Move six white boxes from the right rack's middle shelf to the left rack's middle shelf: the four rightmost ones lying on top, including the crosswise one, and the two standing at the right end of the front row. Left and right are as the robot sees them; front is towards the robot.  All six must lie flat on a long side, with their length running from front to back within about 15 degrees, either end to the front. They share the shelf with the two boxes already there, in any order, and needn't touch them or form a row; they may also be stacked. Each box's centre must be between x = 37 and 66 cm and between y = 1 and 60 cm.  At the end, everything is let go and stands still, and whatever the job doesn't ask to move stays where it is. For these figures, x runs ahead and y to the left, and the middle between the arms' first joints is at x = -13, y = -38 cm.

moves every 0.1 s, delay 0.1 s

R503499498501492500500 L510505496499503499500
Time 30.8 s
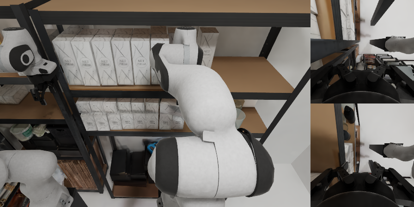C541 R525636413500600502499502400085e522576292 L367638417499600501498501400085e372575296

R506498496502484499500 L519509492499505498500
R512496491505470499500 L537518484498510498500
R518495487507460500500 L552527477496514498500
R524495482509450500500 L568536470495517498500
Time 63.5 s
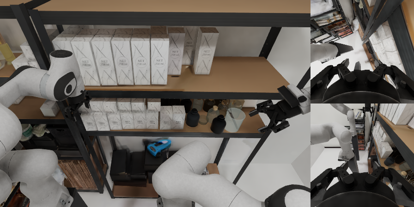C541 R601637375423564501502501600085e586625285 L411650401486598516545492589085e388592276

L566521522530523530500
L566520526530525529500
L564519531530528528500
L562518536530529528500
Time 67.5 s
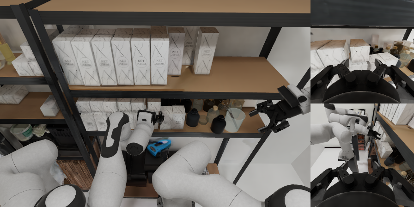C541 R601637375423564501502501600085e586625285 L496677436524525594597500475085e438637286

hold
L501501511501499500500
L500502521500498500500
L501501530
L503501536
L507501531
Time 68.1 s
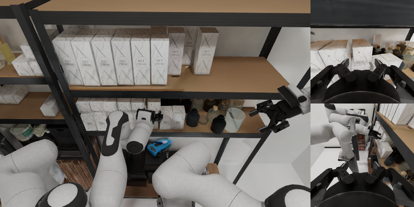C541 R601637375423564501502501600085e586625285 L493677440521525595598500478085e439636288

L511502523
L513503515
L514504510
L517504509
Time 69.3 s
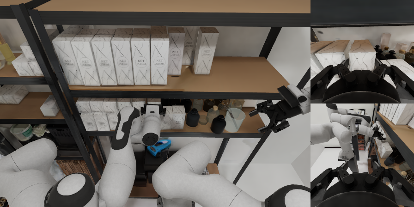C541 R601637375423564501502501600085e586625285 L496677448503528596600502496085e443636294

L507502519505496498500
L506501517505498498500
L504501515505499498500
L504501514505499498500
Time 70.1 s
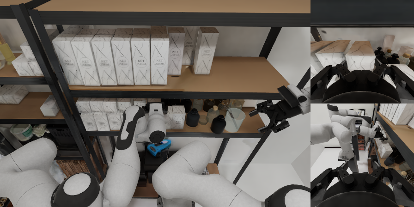C541 R601637375423564501502501600085e586625285 L498676452498526596600500502085e445640296

L502503503
L503502499
L504502497
L504501496
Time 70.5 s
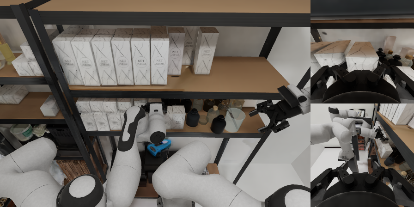C541 R601637375423564501502501600085e586625285 L497677454497523597600500503085e446644298

L503501496
L502501496
L501501497
L500501497
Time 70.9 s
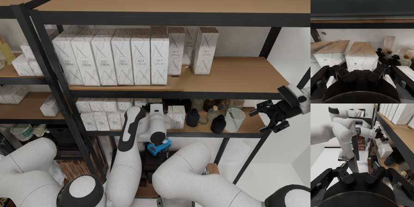C541 R601637375423564501502501600085e586625285 L498677454498523597600500502085e446644297

L499501497
L499501497
L499501497499501500470
L499501498499501500470
L499500498499500500471
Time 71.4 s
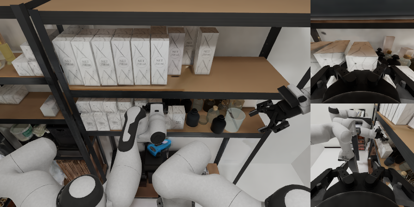C541 R601637375423564501502501600085e586625285 L499677453498523597600500502080e446644297

L496500500499500500479
L496493492499500500479
L496487484499500500479
L497483465496500500490
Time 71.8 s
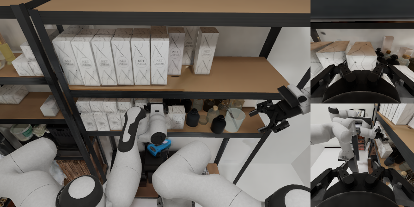C541 R601637375423564501502501600085e586625285 L499677453499523597600500501076e445644296

L498478446494500501490
L496473430486500502490
L494470421479501503490e449410459
L492470416470502504490e438387472
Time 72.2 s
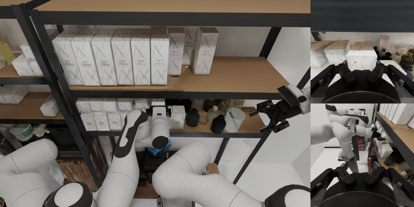C541 R601637375423564501502501600085e586625285 L503673439500528596600499500076e439637289

L490473415462503505490
L489476414456504506490
L491478413452506506490
L487481411449508505490
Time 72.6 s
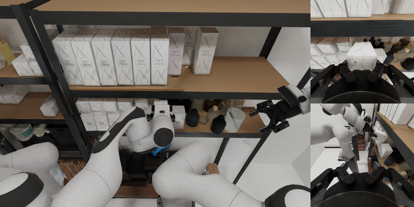C541 R601637375423564501502501600085e586625285 L504662410501561579600502497076e419606283

L485482409446508503490e424406551
L469487414444506501490e426422555
L455491419442504500490
L434500437446500501490
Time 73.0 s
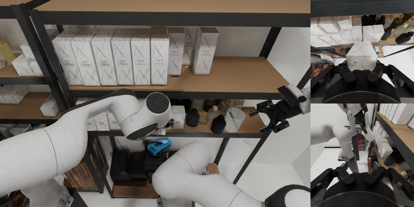C541 R601637375423564501502501600085e586625285 L497656383502593536600500493076e399582293

L420509451451497503490
L409518470460494505490
L404523481466491507490
L402522490474487509490
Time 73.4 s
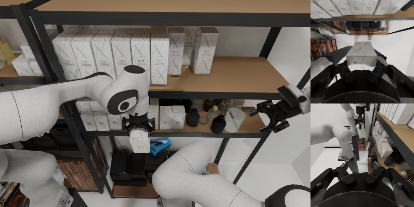C541 R601637375423564501501501600085e586625285 L473658373497599490600502499076e386574302

L402519493479484511490
L401515497486481512490
L400511499491478514490
L396508505497475516490
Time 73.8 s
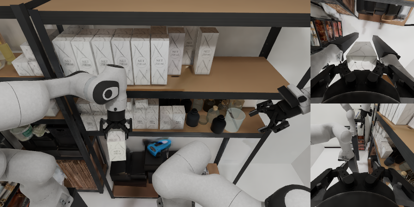C541 R601637375423564501501501600085e586625285 L450663374492595469598512513076e383573302

L392506509501472518490
L392505512504469518490
L392504512506467518490
L393503514509465517490
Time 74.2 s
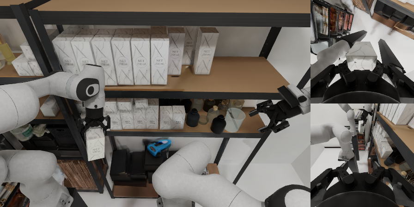C541 R601637375423564501501501600085e586625285 L423666379489593464588526540076e384576296

L394502514510463517490
L395500515512463515490e535526476
L397499517513464513490e538522486
L398497519514466511490
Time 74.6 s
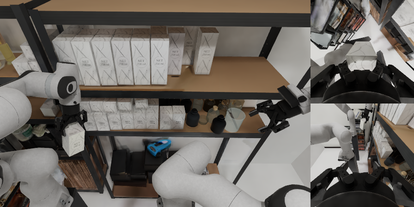C541 R601637375423564501501501600085e586625285 L394666387490595469564530571076e392581291

L399495520514468509490
L401493521514472505490
L404491522513474503490
L406488524513479500490
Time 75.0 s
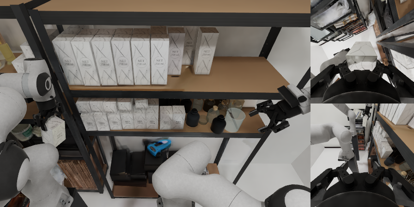C541 R601637375423564501501501600085e586625285 L363664398494599485532516593076e401582295

L409487527513483498490
L411483532513488495490
L412480536514492493490
L412479541517498492490
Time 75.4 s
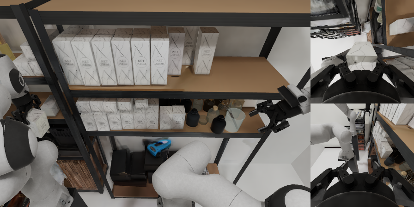C541 R601637375423564501501501600085e586625285 L338658408500600505516495599076e399577304

L414480545520503491490
L423488551527513493490
L432496555533521495490
L453507552534527502490
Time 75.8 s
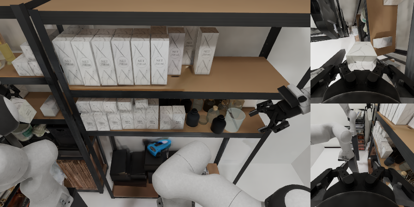C541 R601637375423564501501501600085e586625285 L315652420507595529520470593076e388571312

L472516547533529508490
L491521539530528514490
L503524533528527518490
L512525524525524520490
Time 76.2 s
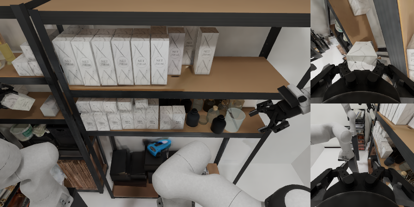C541 R601637375423564501501501600085e586625285 L304655435512579560547442567076e374568317

L517526518523522521490
L518525515521519522490e474503496
L519523514519517522490e475502500
L518522514518515523490
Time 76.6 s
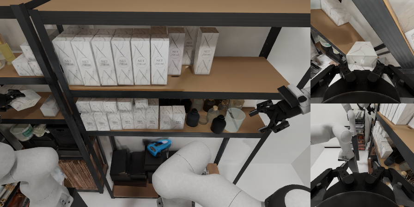C541 R601637375423564501501501600085e586625285 L307662441510562578573442536076e365568317

L516521516517514523490
L515522518516513525490
L514523520516512527490
L515525525517512529490
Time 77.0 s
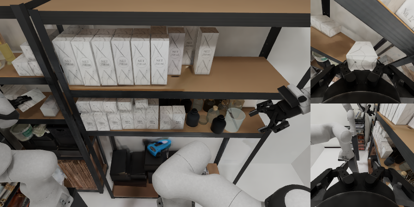C541 R601637375423564501501501600085e586625285 L310667445506549587588456518076e360568321

L516526529518512532490
L515530539519510534490
L514534547518508536490
L511533553512506527490
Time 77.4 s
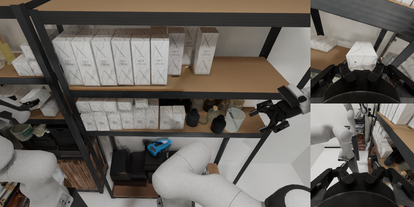C541 R601637375423564501501501600085e586625285 L314672454500530596599485505076e360568335

L507531556506505518490
L503525554502504509490
L501518552501503506490
L501516543501503503490
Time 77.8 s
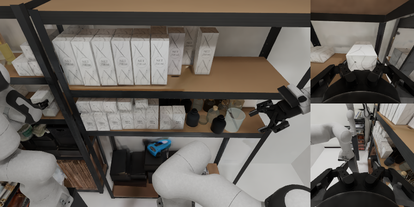C541 R601637375423564501501501600085e586625285 L316681467498525597600498502076e362570355

L502516534501503502490
L503516524
L503516517
L504511512
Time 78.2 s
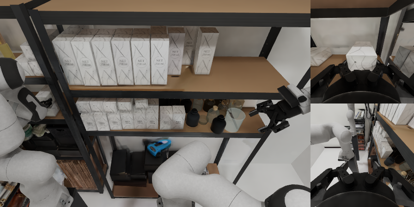C541 R601637375423564501501501600085e586625285 L315686474499526597600501501076e363573366

L504506509
L505503507
L505503506
L505503506
